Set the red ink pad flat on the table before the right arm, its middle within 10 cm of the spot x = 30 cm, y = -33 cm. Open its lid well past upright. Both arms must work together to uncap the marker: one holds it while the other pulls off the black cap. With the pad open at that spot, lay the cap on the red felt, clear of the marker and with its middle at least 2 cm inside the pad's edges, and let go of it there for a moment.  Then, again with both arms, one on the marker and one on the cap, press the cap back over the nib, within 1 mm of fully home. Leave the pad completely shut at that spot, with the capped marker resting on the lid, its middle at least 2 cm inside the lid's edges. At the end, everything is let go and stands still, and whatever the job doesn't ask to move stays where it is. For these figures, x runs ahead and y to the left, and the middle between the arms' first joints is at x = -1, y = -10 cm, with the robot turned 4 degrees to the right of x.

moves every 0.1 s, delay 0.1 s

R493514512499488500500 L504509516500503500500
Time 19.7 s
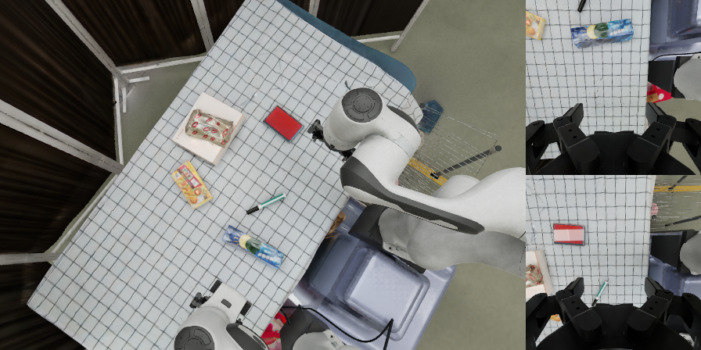C580 R547742308500600501582501443085e645657240 L478744204503600499583497444085e574658137

R485528523499476501500 L508518531500506500500
R476548539498461501500 L514531553500510500500
R470565549497452500500 L520543569500513499500
R466576556498447499500 L523551577500514498500
R463579559499444498500 L523555579499513498500
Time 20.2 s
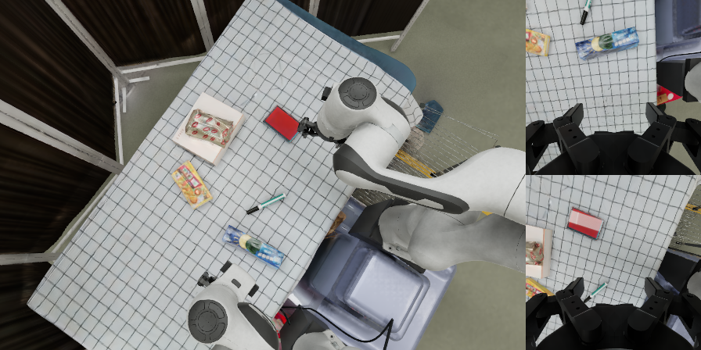C580 R541751317493600499597507478085e637653250 L481749218499600501576501435085e568655141

R461578561500443498500 L522554578499512497500
R460573559500445499500 L521551579499512497500
R468554544499461499500 L514536558499508497500
R468553543500462500500 L513535559499508497500
R476537529500474501500 L508524540500504497500
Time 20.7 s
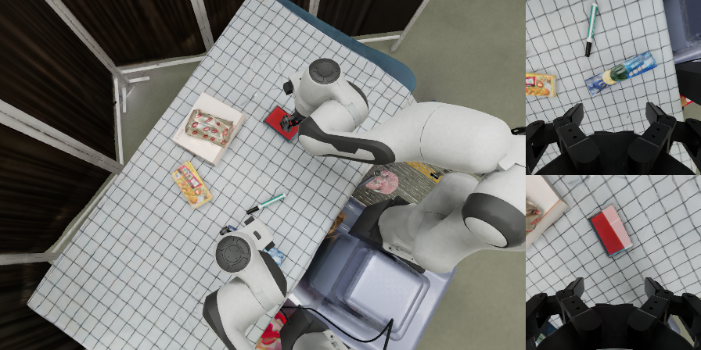C580 R530776336494600495590507543085e608651271 L488766243499600500563501422085e551650156

R473544534499467503500 L510528549500506498500
R476559532499469503500 L514535558500508499500
R477576533500470503500 L518544569499511499500
R485576526500481500500 L517561565498510500500
R491569516500490499500 L513575557498508499500
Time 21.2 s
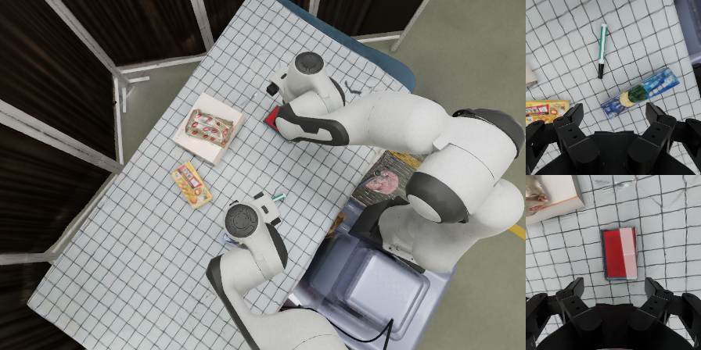C580 R523793346492599493567511574085e588657281 L493775261499600502554502416085e540651171

R493546508499495499500 L506573538498504499500
R493523504 L501564522
R493507503 L498541511
R494500503 L497520506
R496500502 L496505504
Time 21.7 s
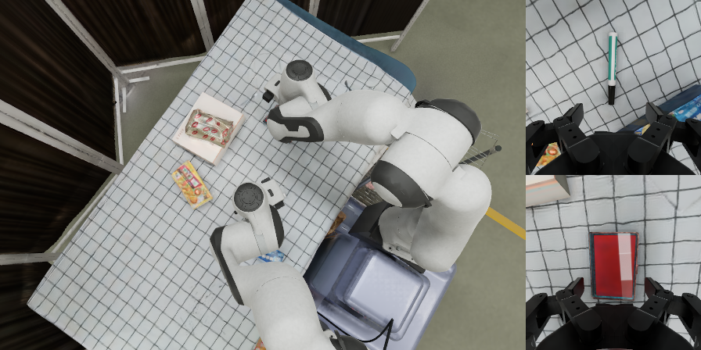C580 R522807349495600493562509578085e577665287 L496797272501600500549500413085e525658189

R497501500 L497499503
R499502500 L498499501
R499502499
R499502499
hold
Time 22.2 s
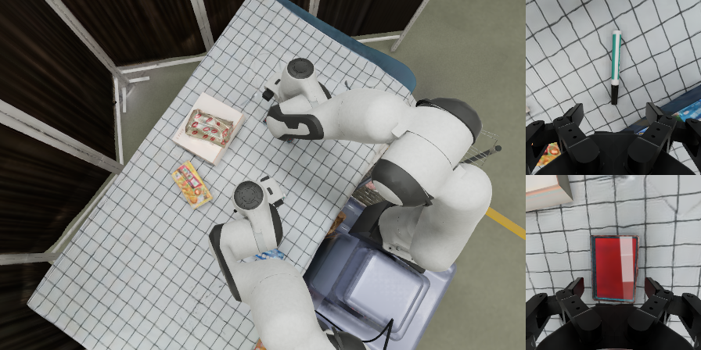C580 R521807350493599492562510578085e577665288 L495798273500600500549500413085e524659190

hold
hold
hold
hold
hold
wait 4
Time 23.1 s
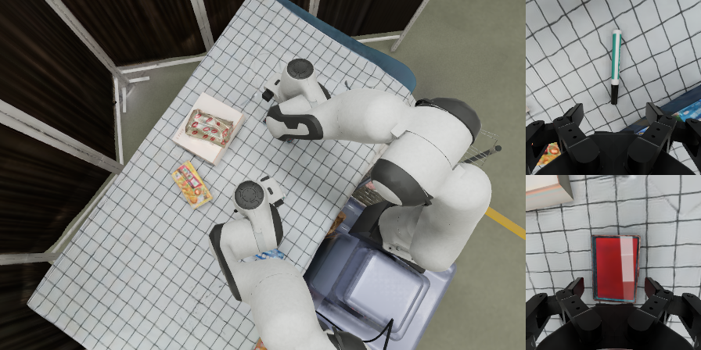C580 R520807349493599492561511578085e577665288 L495798273500600500549500413085e524659191

hold
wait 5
R500508502 L499508500500502500461
R500516504500502500500 L497515500500503500461
R500524505 L496526499500504499463
R499529505 L494534501501504499478
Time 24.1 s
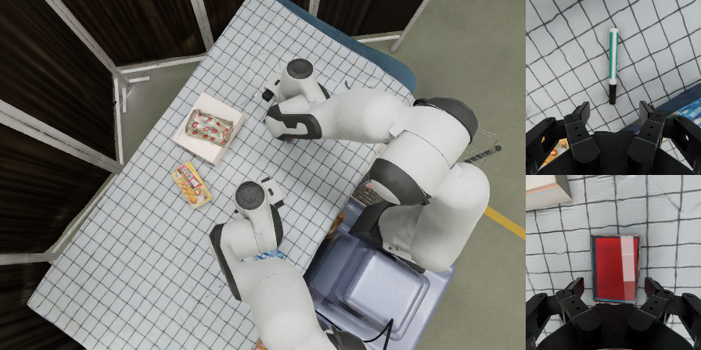C580 R521809349494599491562511577085e576666289 L495799272499600499548499412060e523659191

R499526506 L494540503502504499493
R498521505 L494543504502505499500
R497513505 L496537506502504499500
R496507504 L497530508502503500500
R495503502 L497520510
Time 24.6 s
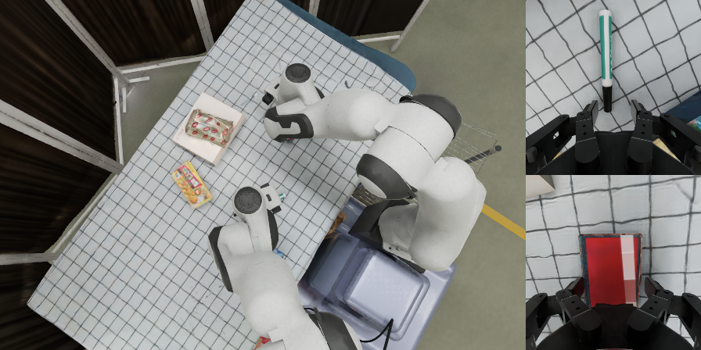C580 R521817349495599490563511577085e572670292 L494811270500600498545498411046e518664197

R494501500 L496514512
R495501499 L496509512
R495501499 L496507512
R496502500 L496505512
R497503501 L496504511
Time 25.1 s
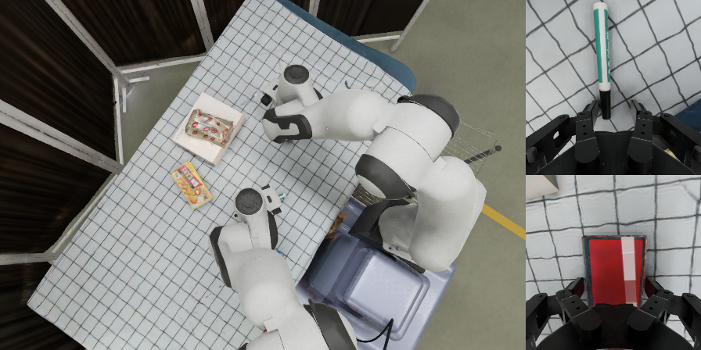C580 R520817349494599490563511577085e571671292 L494816270500600498543498410046e516666200

R498504502 L496504511
R498505502 L496504511
R499505503 L496504511
R499504503 L497504510
R499503503 L498504507
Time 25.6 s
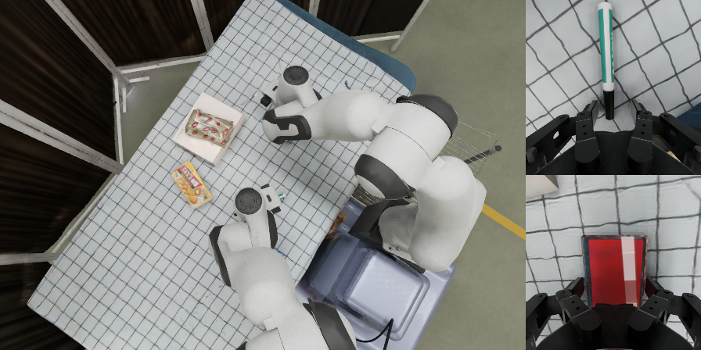C580 R520818348494599490563511577085e571671292 L493816271500600499543499410046e516667200

R498502504 L499502504
R498501504
R499501503
L500498499
L500498498
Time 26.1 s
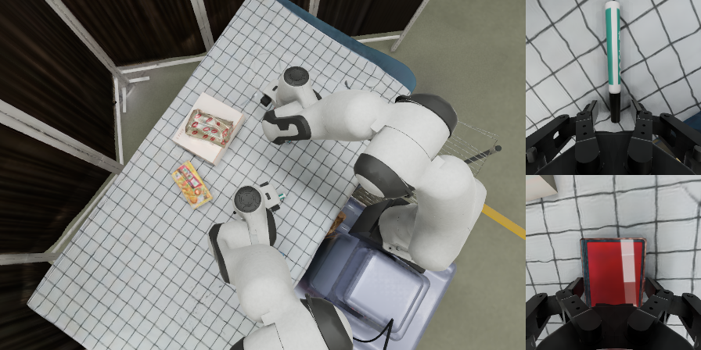C580 R519819349494599491563511577085e571672292 L493817273500600500543500410046e515668202

L500498498
L500498498
L500498498
L500498498
L500498498
L500498498
L500498498
R501500499500500500470 L500498498500500500460
R501500499500500500470 L500498498500500500460
R500500499500500500472 L501498498500500500460
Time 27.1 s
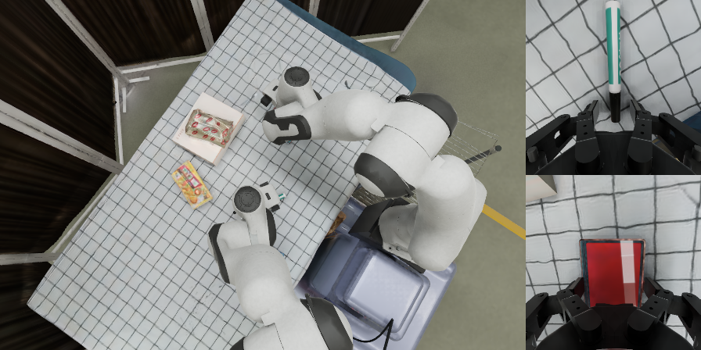C580 R519819350493599492563511577083e571672293 L493817273500600500543500410044e515668202

R502499495500500499477 L501499498500500500471
R502499495500500499477 L501499498500500500485
R502499495499500499477 L501500498500500499485
R502499495 L501500498500500499485
R502499495
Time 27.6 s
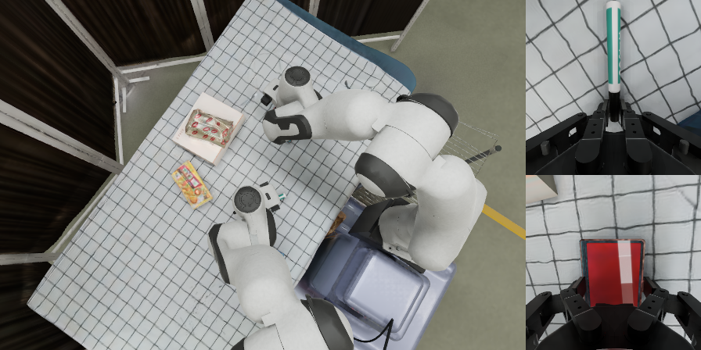C580 R519818350493599492563511577078e571671293 L493817273500600500543500410014e515668202

R502499495
R502499495
R502499495
R502499495
R502499495
R502499495
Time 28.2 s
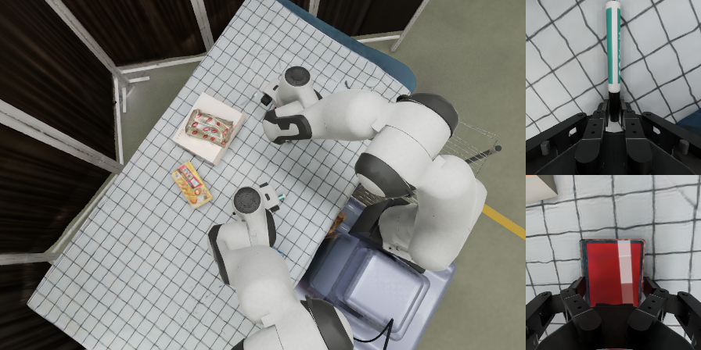C580 R519818350493599492563511577078e571671293 L493817272500600500544500410014e515668201

R502499495
R502499495
R502499495
R502491496502500497490 L500494500
R502483498504500496490 L500488500
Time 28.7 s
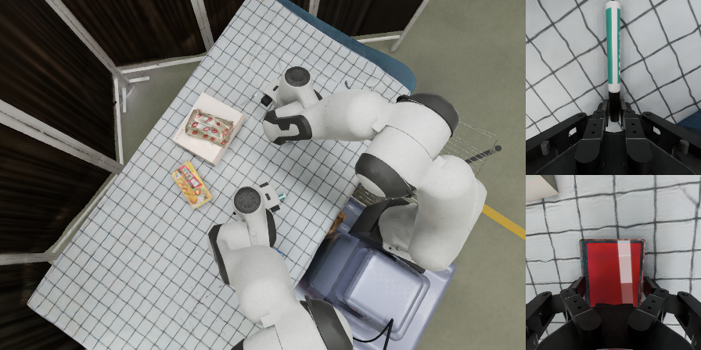C580 R519818349493599492562511577078e571671292 L493817272500600500544500410014e515668201

R501469501509501492490 L500474500
R499455506514501490490 L500461498
R497445508516501490490 L500452497
R495441507515501492490 L501448496
R496455506511501496490 L501462495
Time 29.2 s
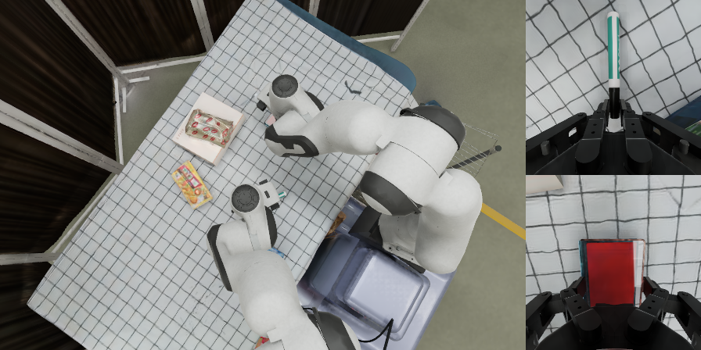C580 R521809347507600504562493579078e572667284 L493807274501600501543501410014e518663196

R497471508506502499490 L502478494
R500484510504502500490 L502493494
R501491513503501500490 L502501495
R499493514503501501490 L502504497
R497493513503501501490 L501503499
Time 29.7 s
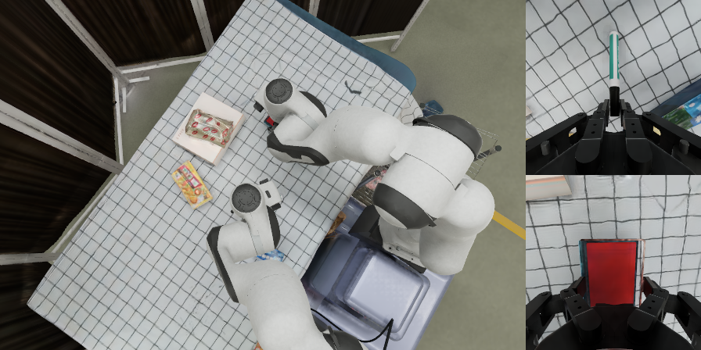C580 R521802346510599508562488578078e576662278 L493799273499600501543501410014e523659190

R495493512503501501490 L501503499
R494493509 L501502500
R494495506 L501502500
R495497503 L501502501
R498499501 L500502502
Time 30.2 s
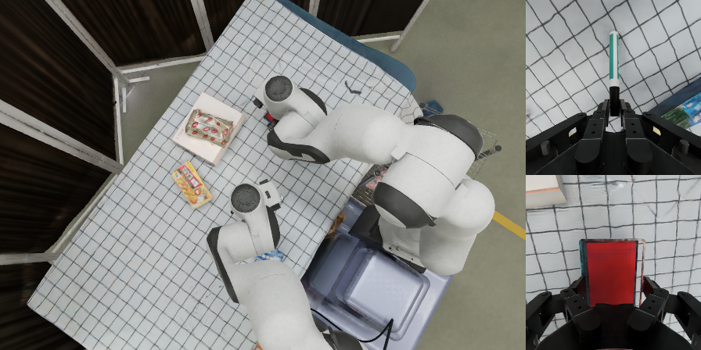C580 R520800349509599511562486577078e576662278 L493799272500600500543500410014e523659191

L500502502
L500501502
L500501502
L500501503
L498505502
L496508501
L493514499
L490520498
L488525498
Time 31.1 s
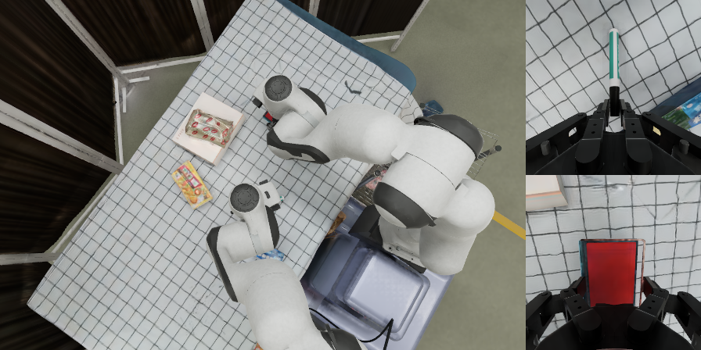C580 R520799349509599511562486577078e576662278 L493801271501600499543499410014e522660192

L486529498
L486529499
L487528501501501503490
L489524502501501503490
L491521503501501504490
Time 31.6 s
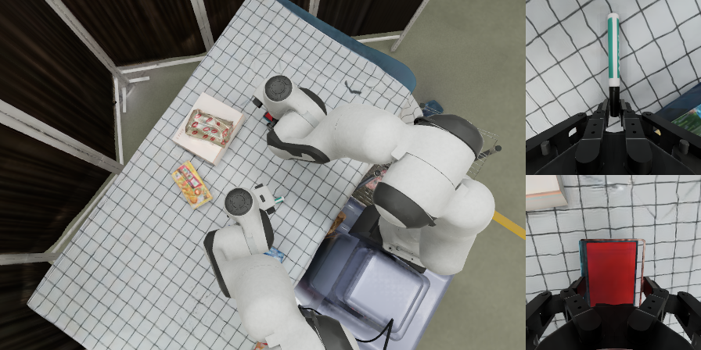C580 R520799349509599511562486577078e576662278 L491810269503600499544497410014e517663196

L492516504502501504490
L493513504502501504490
L493509504502500504490
L494506504501500504490
L494504504501500504490
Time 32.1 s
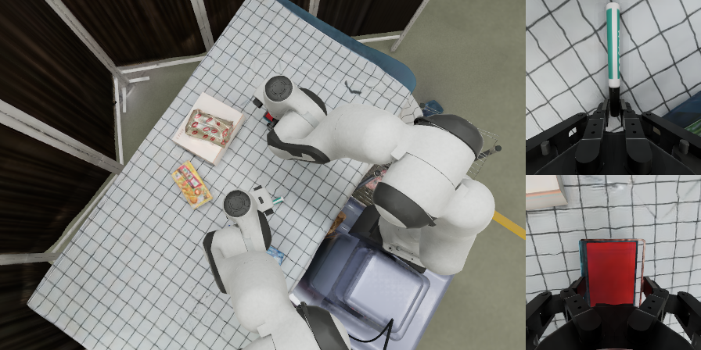C580 R520800349509599511562486577078e576662278 L490815269504600499544497410014e514666198

L494503504501500504490
L494502504501500504527
L494502504501500504527
L494502504501500504527
L495501505502500504517
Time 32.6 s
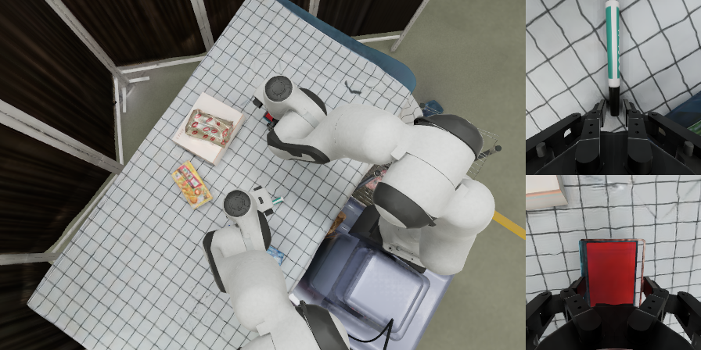C580 R520800349509599511562486577078e576662278 L489816269503600499543497410030e514667199

L498500505502499503506
L500500504
L502501502
L502501502
L501501501
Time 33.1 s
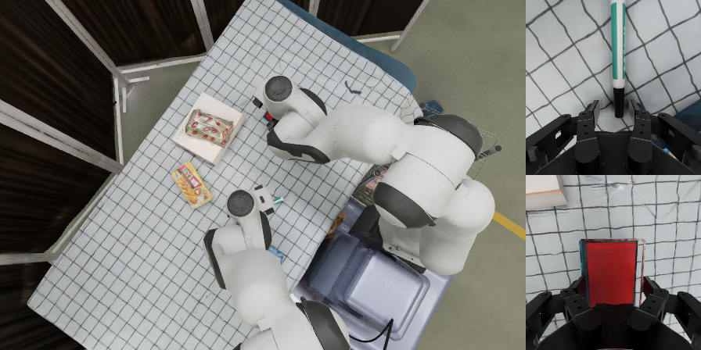C580 R520800349509599511562486577078e576662278 L489817270500600500543500410042e514668200

hold
hold
L499498500
L499498500
L499498500
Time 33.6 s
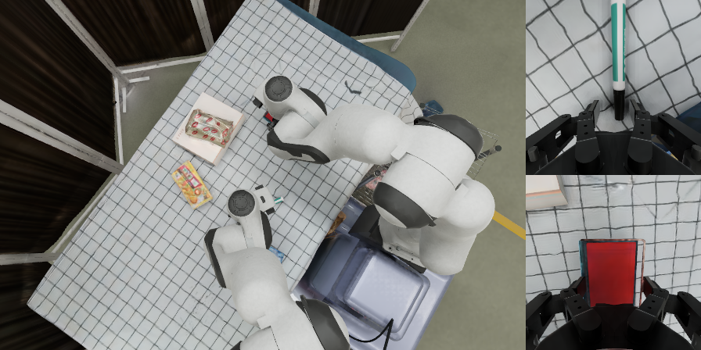C580 R520800349509599511562486577078e576662278 L489818271500600500543500410042e514668201

L500498500
L500498499
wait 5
L502498498
L503498497
L505498495500500500460
L506498494500501500460
L506498494500501500460
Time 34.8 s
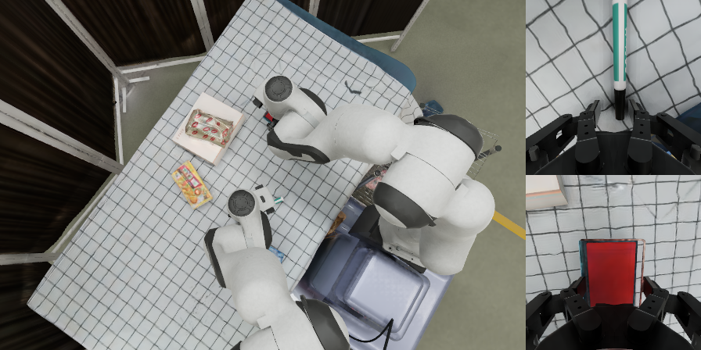C580 R520800349509599511562486577078e576662278 L489818271500600500544500410040e514668201

L506499494500500500475
L506500494499500500486
L506499494499500500485
L506499495499500500485
L505499495
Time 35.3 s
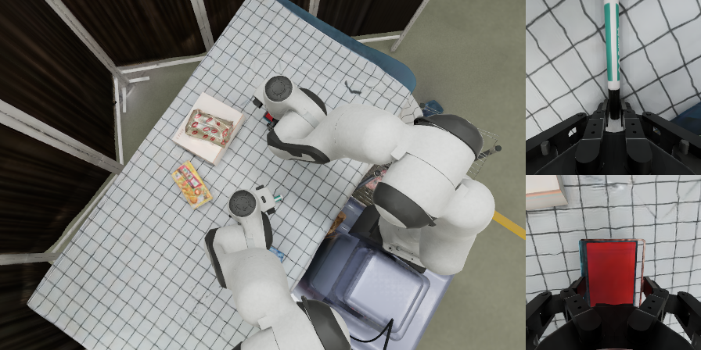C580 R520800349509599511562486577078e576662278 L490817270500600500544500410014e514668201

L502499497
hold
hold
L498499501
L498499501
L498500501
L498500501
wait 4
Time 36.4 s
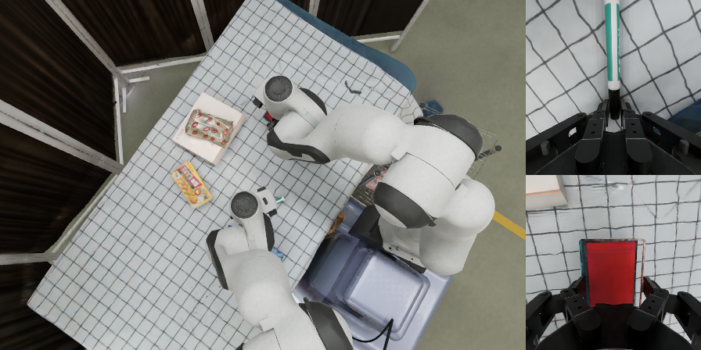C580 R520800349509599511562486577078e576662278 L491817269500600499544500410014e515667200

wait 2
L500497502
L500494502
L500487502
L501481501
L502473499
L503467498
L505463496
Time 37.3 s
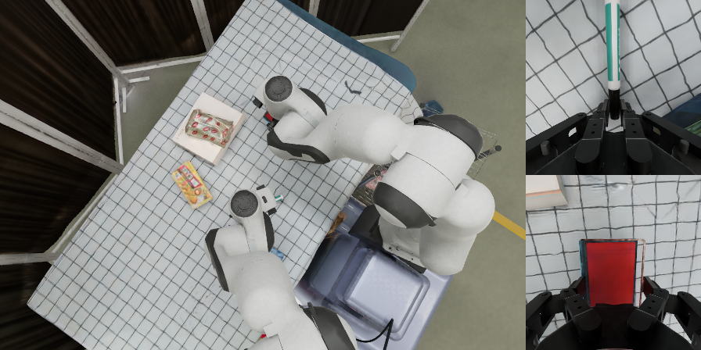C580 R520800349509599511562486577078e576662278 L490812270498600500543501410014e517665198

L505463495499500497490
L505470493500501497490
L505477492500501496490
L505488490499501496490
L506496490499501496490
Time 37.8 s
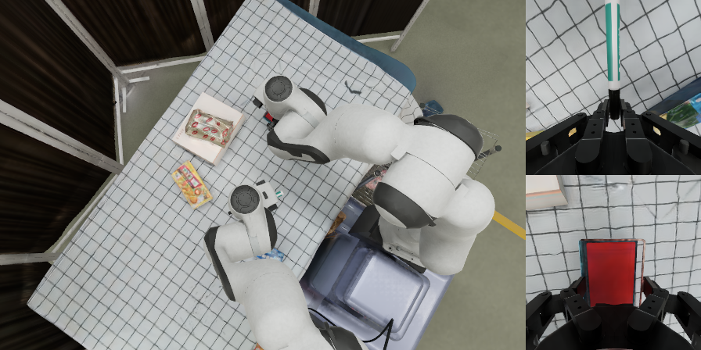C580 R520800349509599511562486577078e576662278 L489800272496600501545502410014e522660192

L506501492499502496490
L507502493499502496490
L506502493499502496490
L506501494499502496490
L504501495500501497490
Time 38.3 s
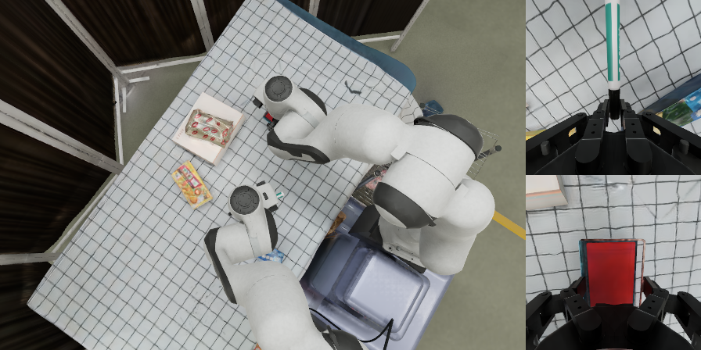C580 R520800349509599511562486577078e576662278 L490800271498600500544501410014e523659190

L502500496
L501499498
hold
hold
hold
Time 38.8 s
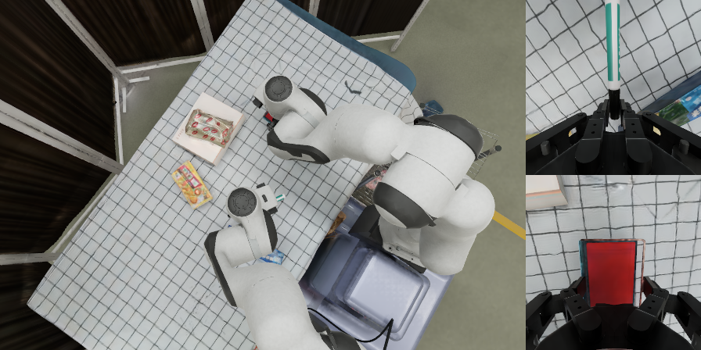C580 R520800349509599511562486577078e576662278 L491800269500600500544500410014e522659190

hold
hold
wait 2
R504501484501499500490 L495491491500497500490
R508501468502497499490 L491481482500494500490
R514502446503496498490 L483473466500488500490
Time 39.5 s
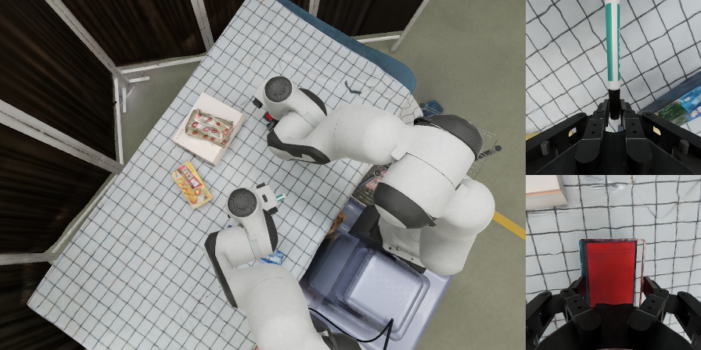C580 R520800349509599511562486577078e576662278 L491799269500600500544500410014e523658189

R519500429503495498490 L476468453499484500490
R524497419502494499490 L471474442499481501490
R527495417502494500490 L469481437499480501490
R528495418502494500490 L470490436500479501490
R529496420501494500490 L471495436500478501490
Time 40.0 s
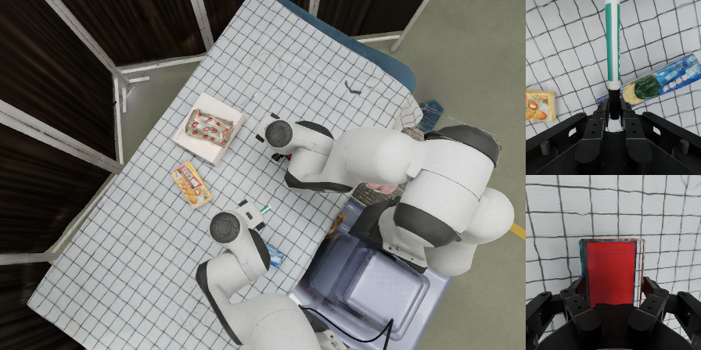C580 R525802324513597519556477580078e583657271 L482790252501600500563500422014e530653177

R526511429501495500490 L472498438500477501490
R523525438500496500490 L471499441500477501490
R516530460 L475499452501479502490
R511531480 L479498462501482502490
R505526496 L487498480501488502490
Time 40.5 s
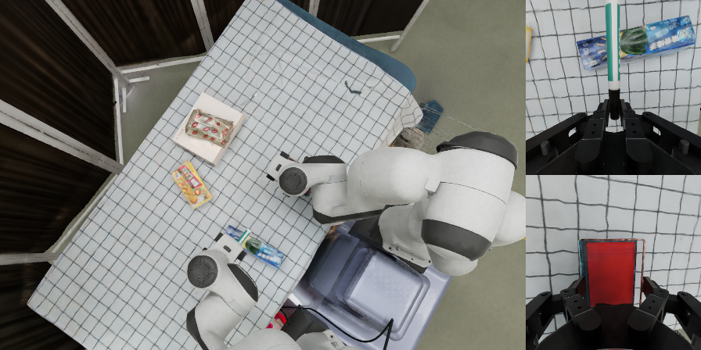C580 R532807300512597521551476582078e589654267 L472790229502600499580498440014e534651169

R502521504 L493498493501492502490
R501516505 L497499501501495502490
R500512505 L498500504501496502490
R499508505 L498500504501497502490
R498505504 L498500504501497502490
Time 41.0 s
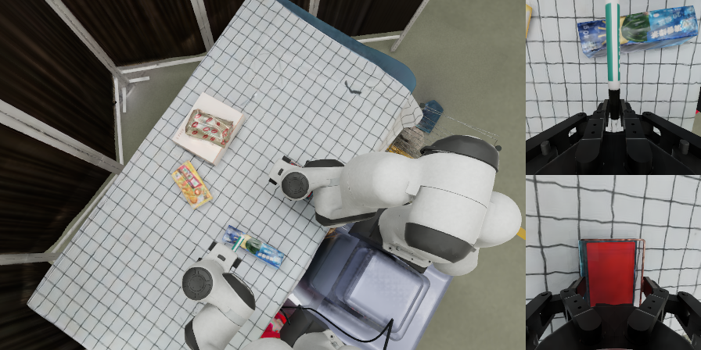C580 R534813299512597521551476583078e583657266 L470790224501600499584498446014e535650167

R498504504 L499500503
R498504504 L500500502
R499504504
R499504503
R500503502
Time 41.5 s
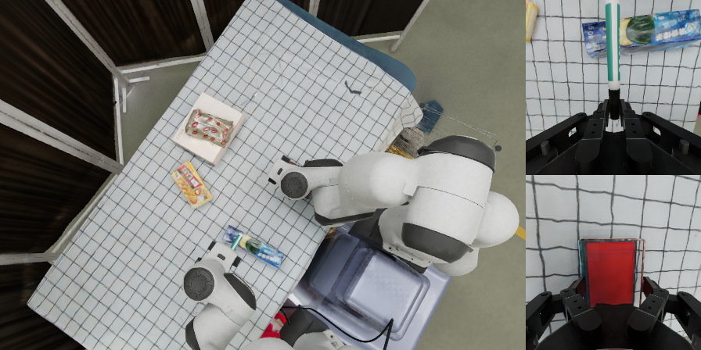C580 R533813300513597521551475583078e582657266 L469790225500600500585500448014e535650167

hold
L498500499
L498500499
L498500499
hold
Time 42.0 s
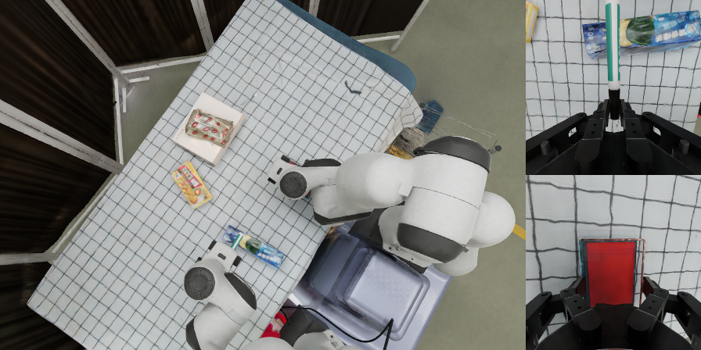C580 R533814300513597521551475582078e580658266 L470790225500600500585500448014e535650167

hold
hold
hold
hold
hold
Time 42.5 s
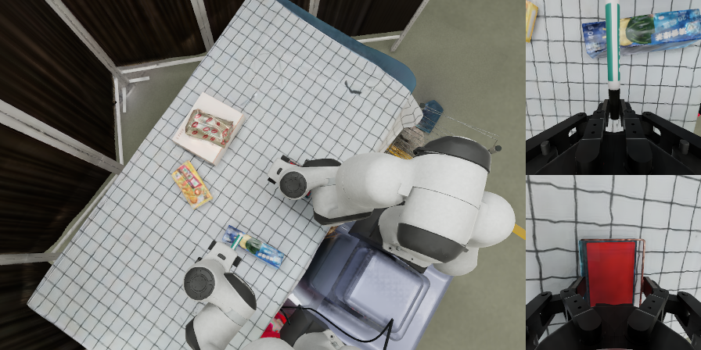C580 R533814300513597521551475582078e580658266 L469790225500600500585500448014e535650167

R500498499500500500514
R500498499500500500507
R500498499500500500507
hold
hold
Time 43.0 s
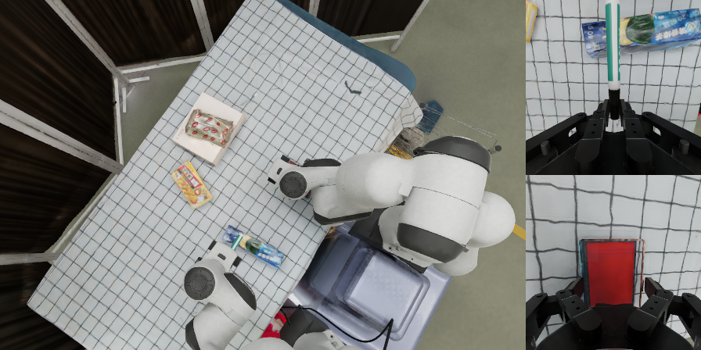C580 R533814300513597521551475582085e580658266 L469790225500600500585500447014e535650167

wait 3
R502500499
R502500499
R502500499
R502500499
R503500499
R502500500
hold
R503494501492500504500
R504488502485499509500
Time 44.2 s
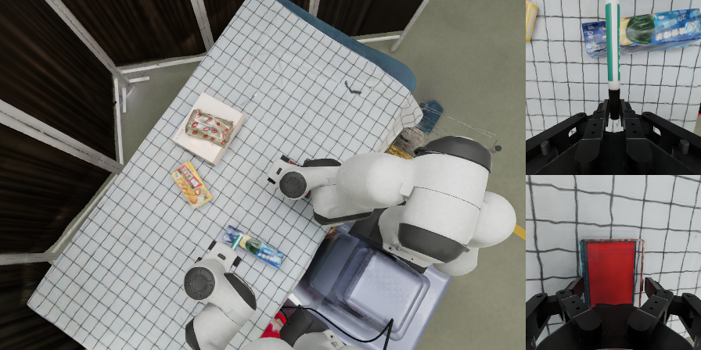C580 R533814300513597521551475582085e582657266 L469790225500600500585500448014e535650167

R505482505471499519500
R506477510461499527500
R507476513451499536500e535492527
R506476513440500543500e523500541
R503482509437500546500e507510553
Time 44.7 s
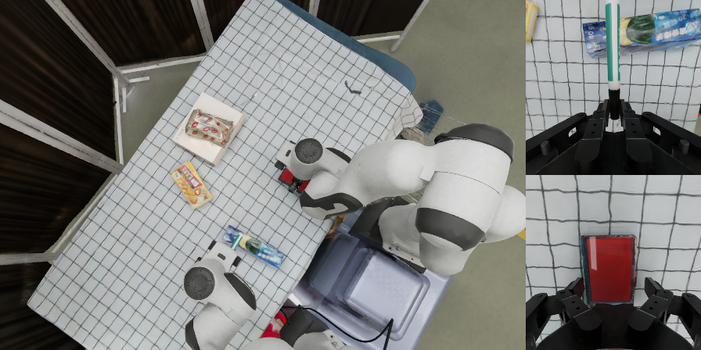C580 R536810301503600494554503584085e589655272 L469789225500600500585500448014e535650167

R494486507435501551500e493521567
R480487508446503550500e488522561
R469489512460504545500e484522554
R467495518475504536500e481521546
R476505521489503522500
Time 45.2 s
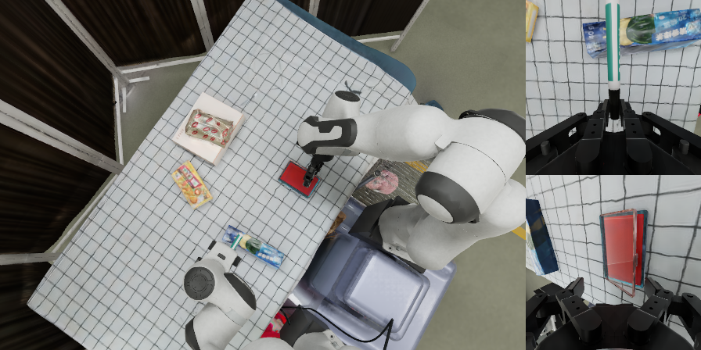C580 R540804299475579444545561565085e593655280 L469789225500600500585500448014e535650167

R486514515497502509500
R488515507500500504500
R490513504501500503500
R491511506501500503500
R494511506
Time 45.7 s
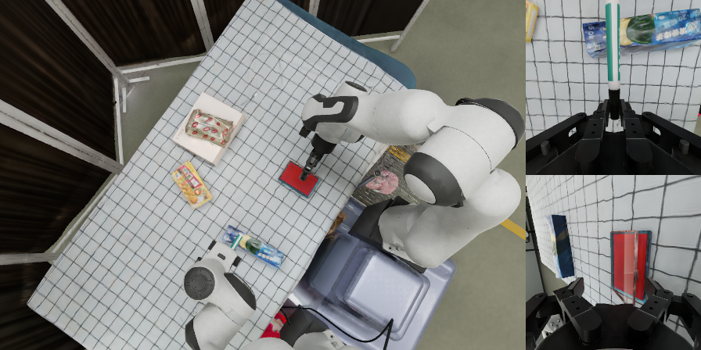C580 R537804302465571439538571560085e591658287 L469789225500600500585500448014e535650167

R497510506
R500507505
R501504504
R501501503
R501498502
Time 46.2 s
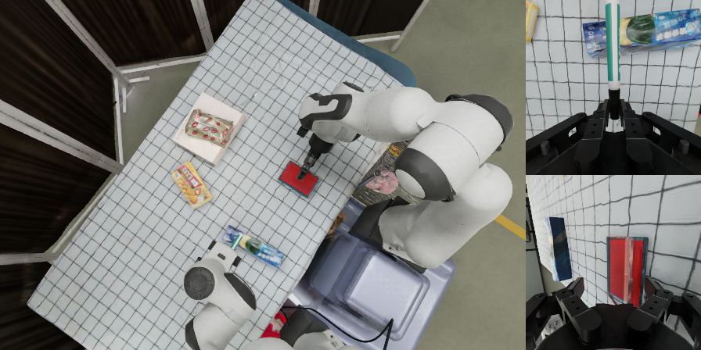C580 R535807303464570438536571560085e587660289 L469789225500600500585500448014e535650167

R502497501
R501497500
R501497499
R501497499
R501497499
R501497498
R501497498
R501497498
R501498498
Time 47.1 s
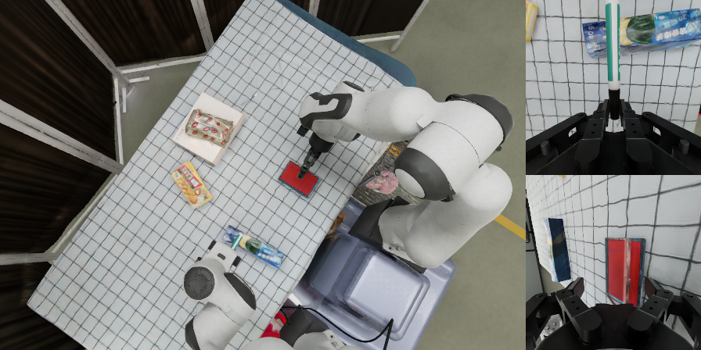C580 R535807304463570439537571560085e587660289 L469790225500600500585500448014e535650167

R502498498
R502499498
hold
hold
hold
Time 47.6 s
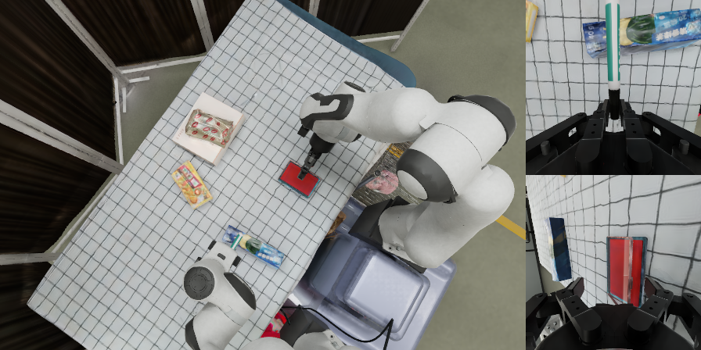C580 R536807303463571439537571560085e588660288 L469790225500600500585500448014e535650167

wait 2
R495499493
R491497486
R490497483
R490498483
R492496486
R494495490
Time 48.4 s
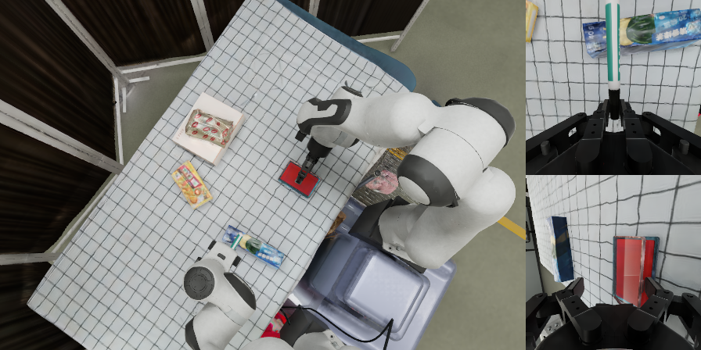C580 R534806300463570439536571560085e588659287 L469790225500600500585500448014e535650167

R494492492
R494489492
R492485489
R491481486
R490477484
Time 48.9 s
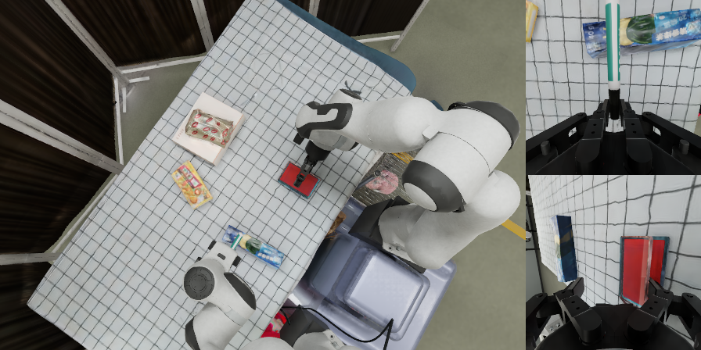C580 R532804296463570439535571561085e590658284 L469790225500600500585500448014e535650167

R490473484
R490473483
R490473482
R490477479501501498500
R489482477502501497500
